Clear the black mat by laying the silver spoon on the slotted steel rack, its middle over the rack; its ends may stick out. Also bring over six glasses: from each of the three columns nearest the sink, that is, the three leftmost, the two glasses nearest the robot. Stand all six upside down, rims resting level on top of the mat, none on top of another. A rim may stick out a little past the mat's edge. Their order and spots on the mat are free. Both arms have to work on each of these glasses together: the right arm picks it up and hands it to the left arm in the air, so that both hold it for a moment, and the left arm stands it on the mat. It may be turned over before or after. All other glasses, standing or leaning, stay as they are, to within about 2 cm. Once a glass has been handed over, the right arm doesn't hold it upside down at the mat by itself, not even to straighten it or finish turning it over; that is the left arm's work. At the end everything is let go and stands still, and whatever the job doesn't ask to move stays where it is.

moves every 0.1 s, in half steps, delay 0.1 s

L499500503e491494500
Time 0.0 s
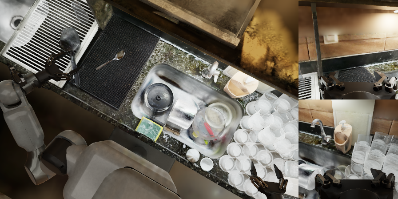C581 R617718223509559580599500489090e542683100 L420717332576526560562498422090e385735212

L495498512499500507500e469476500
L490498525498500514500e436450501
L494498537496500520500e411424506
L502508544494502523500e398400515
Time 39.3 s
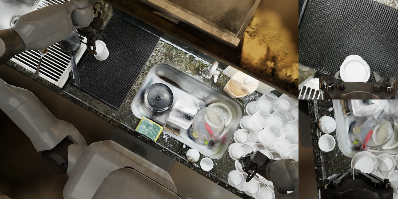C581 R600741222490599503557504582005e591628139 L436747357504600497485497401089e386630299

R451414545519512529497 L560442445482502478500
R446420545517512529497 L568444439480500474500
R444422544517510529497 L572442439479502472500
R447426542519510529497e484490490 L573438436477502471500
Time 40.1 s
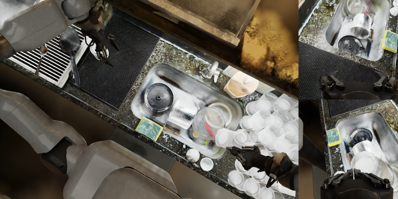C581 R576711238451583527566515574005e585627132 L464722332540585467479473406089e380629294

R448434535515510526497e489502487 L573436432477502471500e499498498
R447434533513510527497e487500488 L571438433478502473500
R450436530513508527497 L572438430477502471500
R448438531515508526497 L571440428475502472500
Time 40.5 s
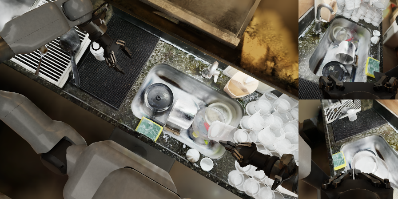C581 R565698244438568538568522570005e583628130 L480709318556568453471463412089e379631294

R446436531515510526497 L571442431475502472500
R444434531513508527497 L572442430477502471500
R446434531513508527497 L572440430477502471500
R446436531514508529497 L571440428477504471500
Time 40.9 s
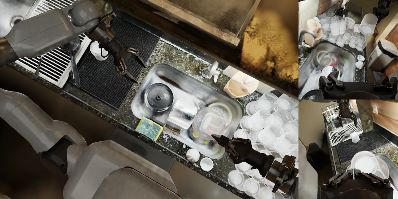C581 R553684252429549550568529568005e582631127 L498694302570542442461454420089e379635296

R445436530514508529497 L571442428477504471500
R443436529516508528497 L571442427477502471500
R443434529515508526497 L570442425478502473500
R443434529513508527497 L570442425478504473500
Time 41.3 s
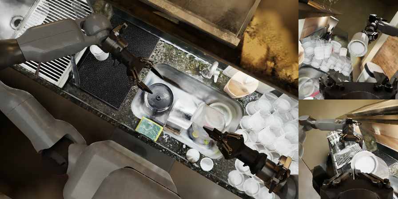C581 R542671258425528559566537566005e582634125 L513681289576516437451451428089e383637301

R443434529516506528497 L570442425477504471500
R451446522513504522497 L556452438479504477500
R459456516509504518497 L545462446483504484500
R478472509507502510497 L524480472491502491500
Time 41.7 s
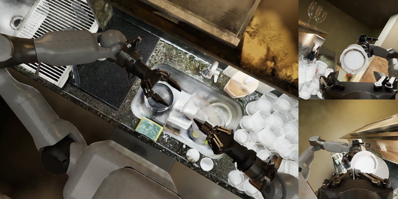C581 R533660264425511565563542565005e582636124 L525670277576493435441450436089e389638306

R489488501 L504496487
R498494501
R498494501
R500494500
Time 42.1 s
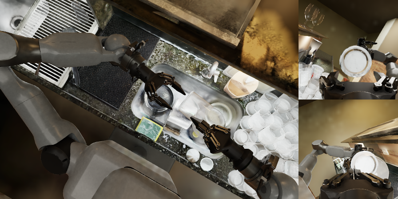C581 R532660264424509565562542566005e583637124 L526670276575492435440450437089e391639307

R500494500
R500496500
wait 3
L513494494
L524486490
L535478485
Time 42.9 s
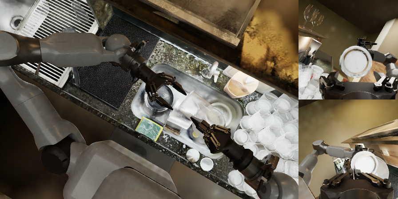C581 R532659264424509565562542566005e583637124 L528668275575491435440450438089e393638308

L539474485
L533478486
L527482491
L516490496503498501460
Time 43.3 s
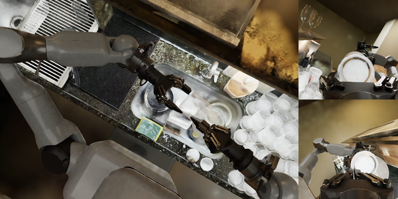C581 R532659264424509565562542566005e583637124 L535664272575491435440450438089e398635309

L506496499503500501460
L502498499500500500460
L502500499500500500460
L500500500500500500460
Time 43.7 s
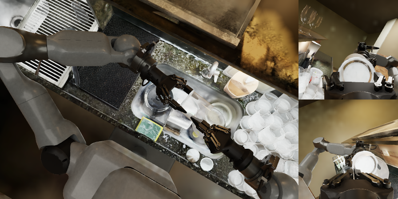C581 R532659264424509565562542567005e583637124 L535663272575492435440450437079e399634309

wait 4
R500500500500500500531
R500500500500500500531
R500500500500500500524
R500500500500500500507
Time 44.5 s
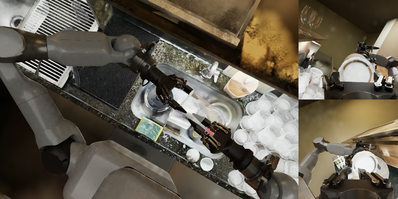C581 R532659264424508565562542567030e583637124 L535663272575492435440450437079e399634309

hold
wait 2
R519478484 L481482516
R538456468 L462464532
R535470480 L474470529
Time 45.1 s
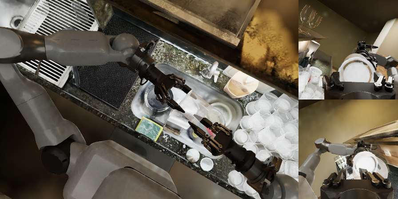C581 R533656261423508564560542567033e581637123 L533661273575492434440449438079e397634308

R516492496 L493490513
hold
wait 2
L499512503502500504490e499496498
L495550512509498513490e499490494
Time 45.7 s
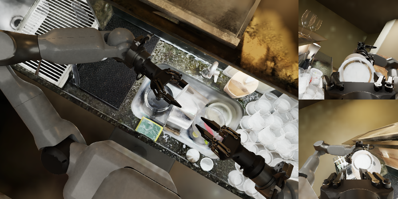C581 R537653260424508565562542567033e578635121 L531660276575493435441450437079e394634306

L487604522521494528490e497482490
L471652541529492539490e497474486
L445686559534492550490e500468482
L412708582540488558490e498462479
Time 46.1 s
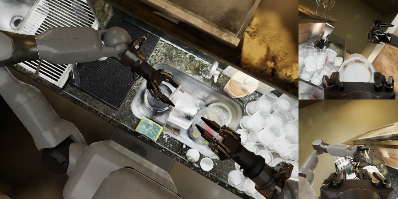C581 R537653260424508565562542567033e578635121 L526684281576520438454450427079e393630304

L375712603545486563490e495458471
L333706617547488566490e495458469
L297684626546488569490e495458467
L270652631546488569490e494458465
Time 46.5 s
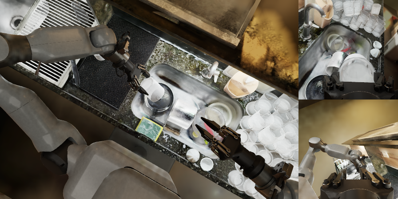C581 R537653260424508565562542567033e578635121 L496728303558570459481463409079e392622299

L256614625544490565490e493460463
L259578612539490559490e491466464
L276546593533492553490e493472468
L306522573527496545490e495476473
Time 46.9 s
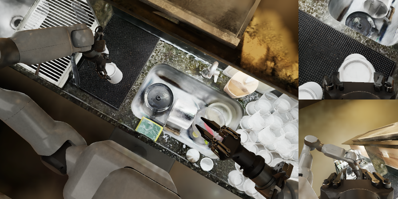C581 R537653260424508565562542567033e578635121 L441752329516598491500491400079e391614292

L353506551519498533490e496482479
L412500531510496520490e498490487
L466498513504498509490e500496496
L492498506
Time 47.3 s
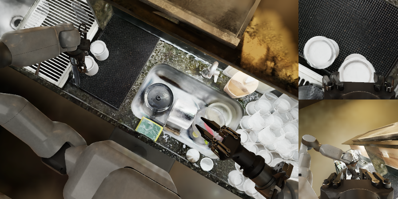C581 R537653260424508565562542567033e578635121 L421753336500600499502499400079e390612288

L498500505
L500500504
L500498504
hold
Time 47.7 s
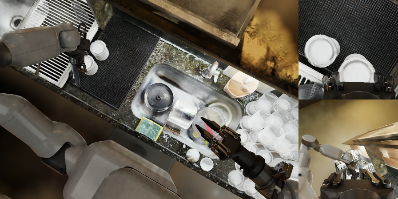C581 R537653260424508565562542567033e578635121 L421752336500600499502499400079e390612288

hold
R503508501497502499500e497496499
R510532502494504492500e496492500
R522564504488506486500e495486503
R535596503481508480500e495478507
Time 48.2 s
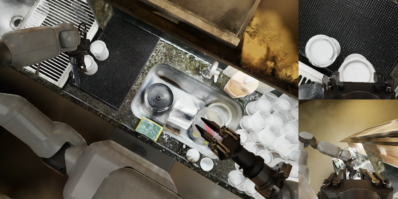C581 R538660260426515566565541564033e577633121 L421752336499600500502500400079e390612288

R547624496476510474500e494472510
R560642486473510469500e490468512
R571656471470510463500e489464514
R580666453467508461500e489458519
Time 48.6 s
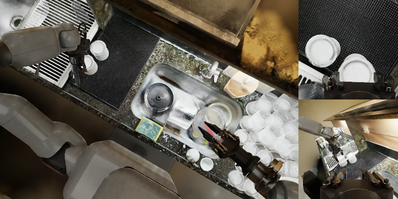C581 R548684258435540565576536554033e575629122 L421752336499600500502500400079e390612288

R587668432463506458500e489456523
R595664412461502457500e490454525
R597652395461498457500e492454529
R600638383461496457500e491454531
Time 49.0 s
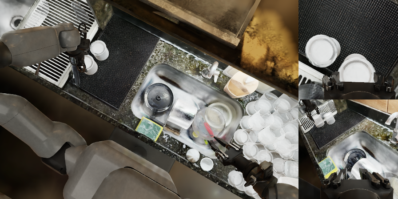C581 R569722240458577548587520545033e573619127 L421752336499600500502500400079e390612288

R597620373461494459500e489456532
R593600368462490461500e490458534
R588578368464486464500e493460535
R579560377467486470500e495464534
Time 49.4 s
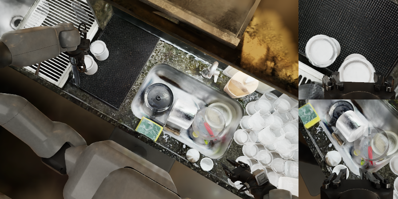C581 R586742217479594526588507548033e571612132 L421752336499600500502500400079e390612288

R571544388470486472500e496468531
R561530402475486477500e495474530
R546518423480488483500e496478524
R532512444486490489500e498484519
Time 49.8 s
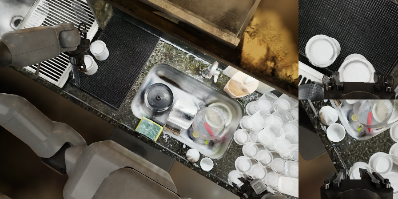C581 R602750194497600504582500557033e570606138 L421752336499600500502500400079e390612288

R521506467492494493500e499490512
R511502486e501496506
R503500496
hold
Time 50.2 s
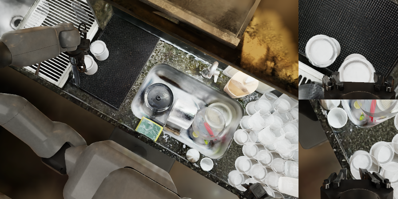C581 R604751189500600500581500559033e570605140 L421752336499600500502500400079e390612288

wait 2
R498512496 L500506500
R495524494 L500514500
R490528494 L499516498
R492528497 L500514500
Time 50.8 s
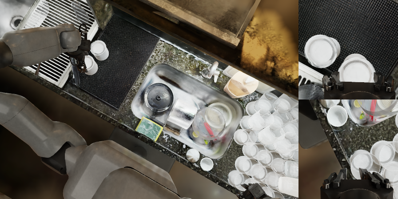C581 R604754189501600500580499559033e571605140 L421754336499600500502500400079e390612289

R497530499 L501514502e516498510
R497528499 L500514500e519496511
R497528499 L496514500500500500507
R500530500 L497516499
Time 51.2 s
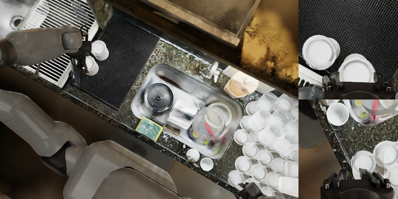C581 R604760188501600500580499559033e576609141 L421757337499600500502500400079e392613291

R500528500 L497516499
R500518500 L499512498
R498512501 L500508500e511500508
R500508500 L503506501e513496507
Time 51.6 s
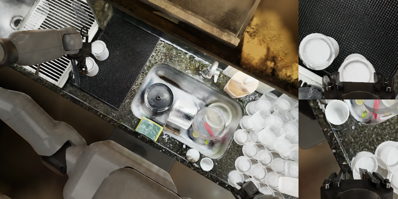C581 R603763188500600500580500559033e579611141 L421759336499600500502500400079e393614293

R500506500 L498504501
R502502499498500501467 L498504501500498500514
R502502499500500500467 L498502501500498500511
R503500501500500500478 L499500498499500498508
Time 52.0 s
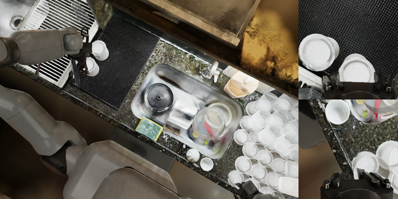C581 R603764188500600500580500560005e580612141 L421760337499600500502500400087e394614293

hold
hold
hold
hold
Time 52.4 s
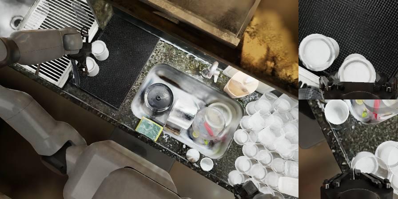C581 R604764188500600500580500560004e579611141 L421760336500600500502500400089e394613293

R500472500 L500486500
R500444500 L500470500
R499412503502500499497 L501452502
R497392508503500501497 L502444499
R489392537511502508497 L521440492496500493500
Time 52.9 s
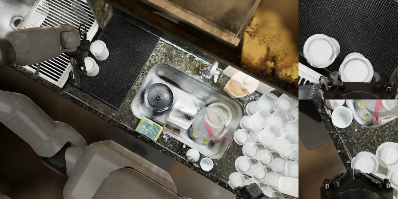C581 R601752188496600499581503559005e571605140 L421753336500600500502500400089e394610289

R477402556518504513497 L538440481491502487500
R465414569521502519497 L557440471486504480500
R460420572522502521497 L572440466482502473500
R455424574522504522497 L581440466483502471500
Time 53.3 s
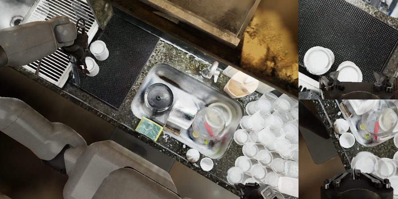C581 R590732200480597512581510557004e559601136 L432739330514598488500488401089e392606283

R453426575522504522497 L580440464483504471500
R453426575522502522497 L582440463482504469500
R452426573523502524497 L580440464482504469500
R450426574523502524497 L580440464481504471500
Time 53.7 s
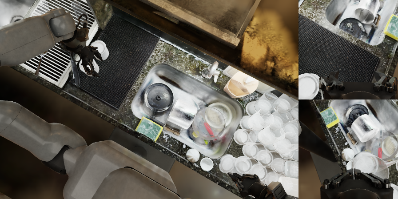C581 R578718214462589526581518556004e558604132 L449727321535590474494475403089e387607280

R447428573522504525497 L582440463481504471500
R448430571522504525497 L581440461480504470500
R451432567521502523497 L581442457479504468500
R453434566521502523497 L582440459479504468500
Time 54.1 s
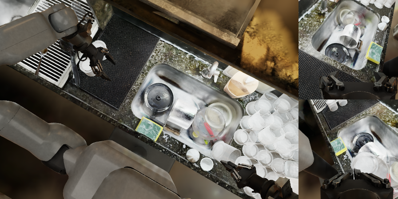C581 R568705226448577538579525556004e560607130 L463716314550578462486464408089e384610281

R450434565521502523497 L584438458480506470500
R449434564521502523497e517518494 L584438458480506470500
R446434563521502523497 L583440456479504468500
R448436562521502523497 L582442454478504469500
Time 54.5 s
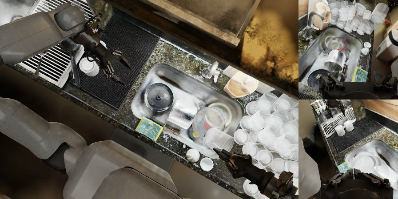C581 R558692239437561549575531558004e564610129 L481703305565558451474456414089e382616285

R446436561521502523497 L580440451478506469500
R446434561521502523497 L581438452478506471500
R444434562519502524497 L581440452478506471500
R444434562519502524497 L583442452479506468500
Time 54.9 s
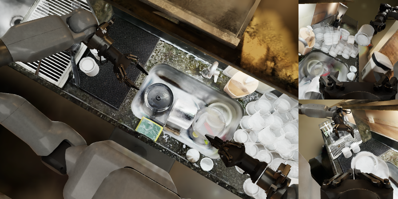C581 R547679252430542557571537560004e569615128 L498689296574533441461450423089e383622292

R443436560519502524497 L581442452478506471500
R442436558519502524497e553548507 L580442451478506471500
R442434558521500523497e560554512 L583442452478504471500
R448442548519500520497 L568454457481504476500
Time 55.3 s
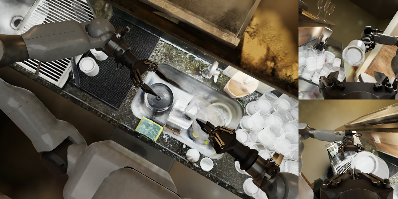C581 R535665266426519564565541564004e579623130 L517674287577502436446449433089e391626301

R457452539515500517497 L554464464486504480500
R476474519507500510497 L529482481493502490500
R489488505 L509496491
R499496503
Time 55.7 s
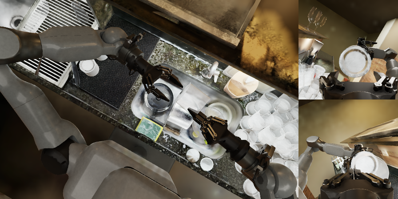C581 R530659270425510565562543566004e585628132 L524670282575492435440450437089e397629306

R501496502 Le497508504
R501496502 Le497508504
R501496502
R501496502
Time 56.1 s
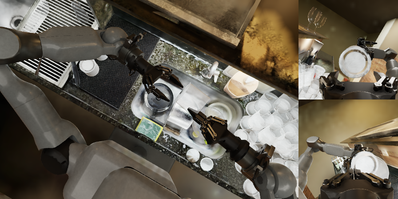C581 R530659270425509565562543566004e585628132 L524669282575492435440450437089e397629306

R501496502
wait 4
L507496496
L513492496
L516490492499502498500
L513494494
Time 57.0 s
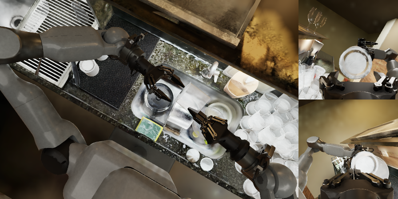C581 R530659271425509565562542566004e585628132 L526668282575491435440450437089e398629306

L523486493
L534476487
L532476484
L525482487
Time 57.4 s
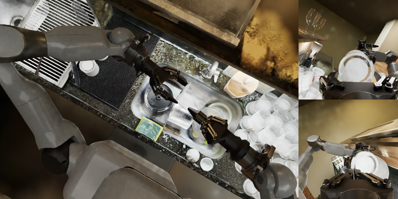C581 R530659271425509565562542566004e585628132 L531665280575491435440450438089e401627307

L514490493500500500460
L505494497500500500460
L502498499500500500460
L502498499500500500460
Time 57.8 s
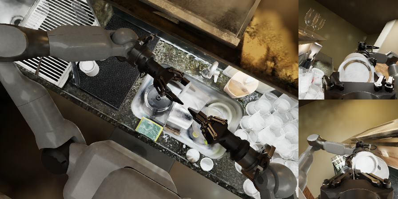C581 R530659271425509565562542566004e585628132 L533664279575491435440450438079e403626307

L500498500500500500460
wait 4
R499502498500500500531
R499502498500500500531
R499502498500500500524
